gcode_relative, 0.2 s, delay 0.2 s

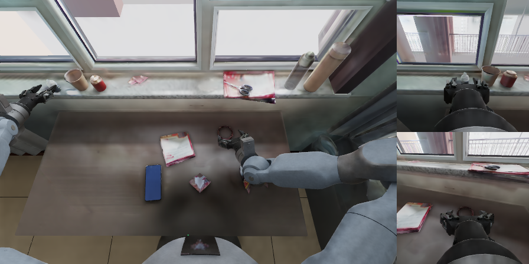R 545 -139 56, 77 21 -60, 26 -96 0, 100. L 694 669 226, 92 0 -38, 0 -100 0, 64. Camera 150 0 906, 43 1 -91, 0 -100 -1

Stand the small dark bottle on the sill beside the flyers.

T1 G91 G1 X0.0 Y0.0 Z0.0 A0.0 B0.0 C0.0 S100.5
T2 G91 G1 X3.8 Y-0.1 Z-1.5 A0.0 B0.0 C0.0 S63.4
